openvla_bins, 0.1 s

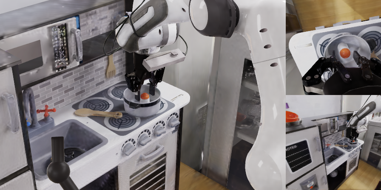R 6 -1 1487, -1 85 52, -82 29 -50, 53. Camera 809, 0 -86 -51

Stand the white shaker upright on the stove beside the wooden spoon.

128 130 129 128 128 128 156
